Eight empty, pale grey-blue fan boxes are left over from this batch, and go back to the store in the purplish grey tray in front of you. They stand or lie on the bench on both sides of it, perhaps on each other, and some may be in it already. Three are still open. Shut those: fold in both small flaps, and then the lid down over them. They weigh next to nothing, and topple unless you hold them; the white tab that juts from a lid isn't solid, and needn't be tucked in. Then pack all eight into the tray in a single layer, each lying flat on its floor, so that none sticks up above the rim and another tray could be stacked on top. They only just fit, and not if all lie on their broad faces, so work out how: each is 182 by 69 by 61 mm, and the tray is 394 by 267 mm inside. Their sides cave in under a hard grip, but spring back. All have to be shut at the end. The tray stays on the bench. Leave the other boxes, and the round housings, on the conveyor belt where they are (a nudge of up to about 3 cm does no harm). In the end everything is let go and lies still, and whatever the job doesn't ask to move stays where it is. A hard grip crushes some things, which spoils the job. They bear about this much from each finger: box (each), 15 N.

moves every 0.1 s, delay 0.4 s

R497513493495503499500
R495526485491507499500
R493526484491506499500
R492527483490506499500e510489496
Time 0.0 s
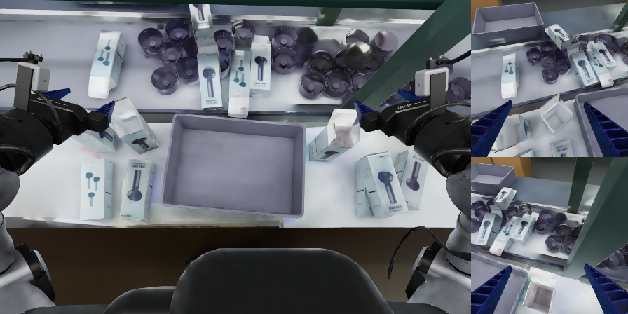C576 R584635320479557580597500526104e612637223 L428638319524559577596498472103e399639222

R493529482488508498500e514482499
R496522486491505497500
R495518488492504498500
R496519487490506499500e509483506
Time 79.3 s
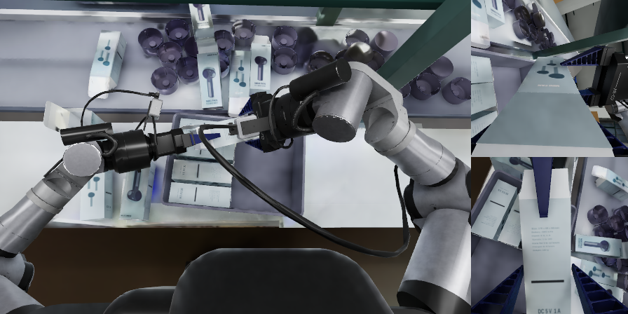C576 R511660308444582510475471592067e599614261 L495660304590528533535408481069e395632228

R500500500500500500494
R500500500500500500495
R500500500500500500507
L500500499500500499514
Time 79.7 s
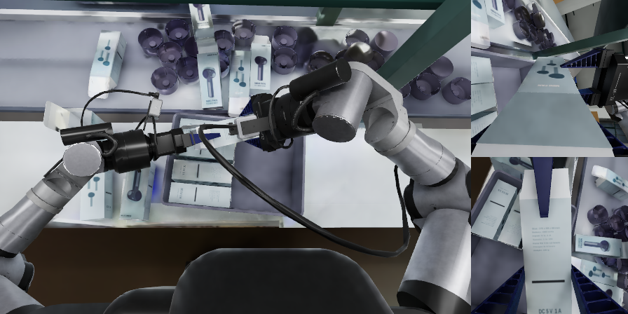C576 R511660308444582510475471592061e599614261 L495660304590527533535408481069e395632228

L500500499500500499510
hold
hold
hold
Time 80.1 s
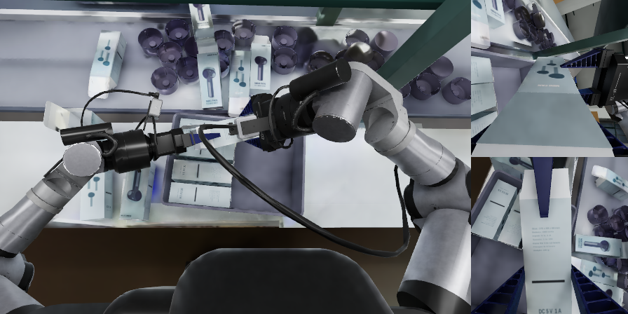C576 R511660308444582510475471592061e599614261 L495660304590527533535408481072e395632228

hold
L489497497
L479494493
L475493491
L476493490501501500500
L487496495501501500495
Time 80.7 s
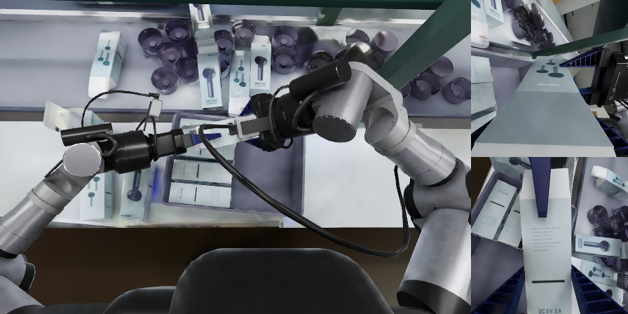C576 R511660308444582510475471592061e599614261 L495660303591527533534408481080e395632227

L497500500500500500495
L501501500500500500494
L501500500500500500494
L501500500500500500494
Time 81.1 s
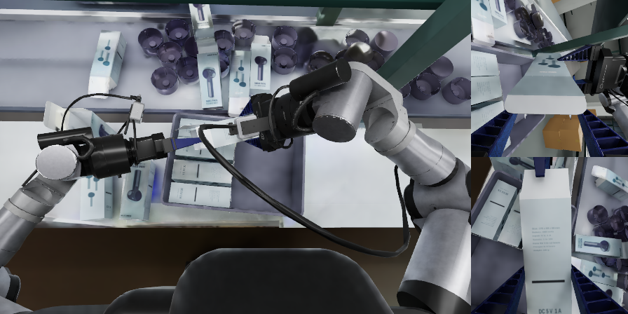C576 R511660308444582510475471592061e599614261 L486657300591526532534408480079e392629222

L501500500500500500494
L501501500500500500494
L501500500500500500494
L501500500500500500494
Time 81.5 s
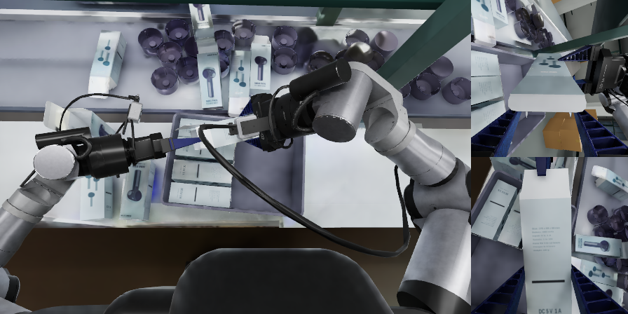C576 R511660308444582510475471592061e599614261 L485657300591526533534408480070e392629221

L501500501500500500494
L501500500500500500494
L501500500500500500494
L501501500500500500494
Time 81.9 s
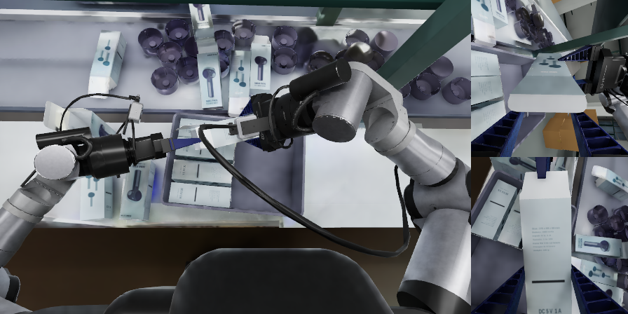C576 R511660308444582510475471592061e599614261 L485657300591526533534408480062e392629221

L501501500500500500494
L504501502500500500494
L507502503500500500494
L507502503500500500494
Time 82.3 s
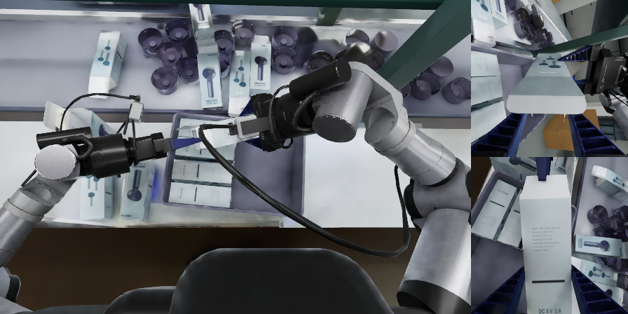C576 R511660308444582510475471592061e599614261 L486657300591526533534408480053e392629222

L507502503500500500494
Re502495500 L505502502500500500494
Re502495500 L502501501500500500494
L500501501499500500494
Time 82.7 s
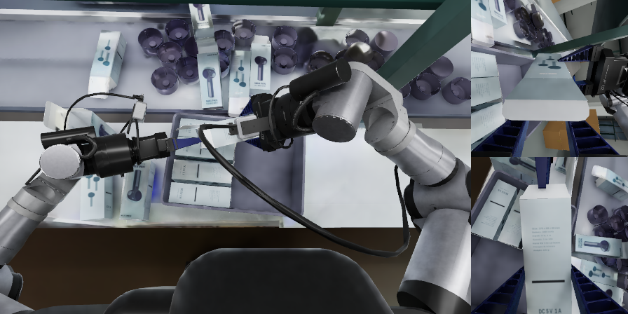C576 R511660308444582510475471592061e599614261 L488658301591526532534408480045e392630223

L500500501499500500494
L486496496500500500495
L473492491
L469492491
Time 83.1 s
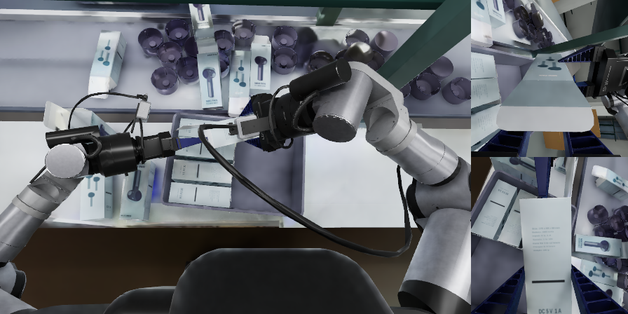C576 R511660308444582510475471592061e599613261 L489658301591526532534408480036e393630223

L469490497
L467488503
L472490506e498497495
L486492518e503503510
